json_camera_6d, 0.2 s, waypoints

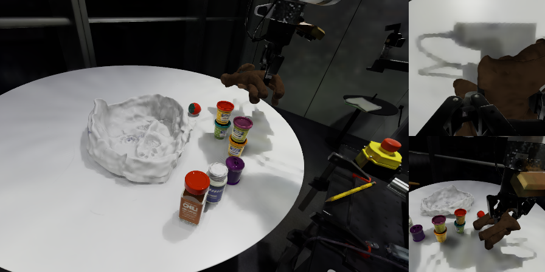R 198 -190 663, -16 79 59, -1 59 -80, 47. Camera 366, 14 -80 -58
{"arm": {"position": [0.198, -0.190, 0.663], "rotation": [0.988, 0.130, 0.086, -0.008, 0.594, -0.805], "gripper": 0.047}}

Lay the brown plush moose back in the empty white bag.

{"arm": {"position": [0.165, -0.219, 0.606], "rotation": [0.988, 0.155, 0.019, -0.075, 0.578, -0.812], "gripper": 0.006}}
